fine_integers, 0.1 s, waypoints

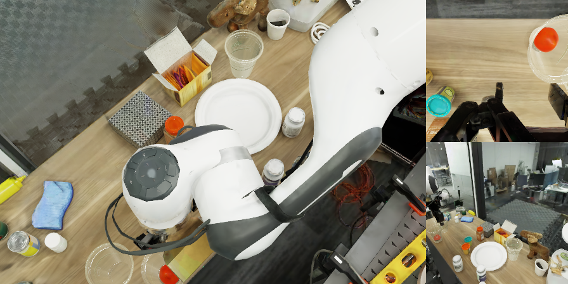R 476 337 162, 1 -1 -100, 0 100 -1, 50. Camera 289 415 989, 29 -29 -91, -71 -71 0
47606,33668,16186,71,31265,-211,4970

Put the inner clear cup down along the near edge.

53793,20046,17055,-37,31404,-53,5814
